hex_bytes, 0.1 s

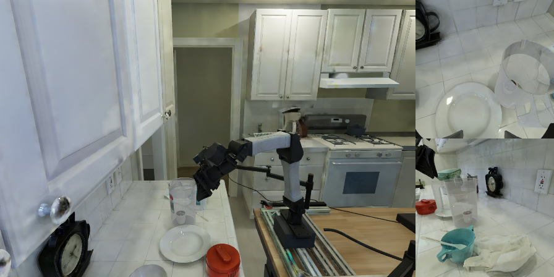R -22 440 768, -72 65 25, 31 -2 95, 58. Camera 871, 0 26 97, 100 0 0

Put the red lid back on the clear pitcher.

7987B37D47DD800829384
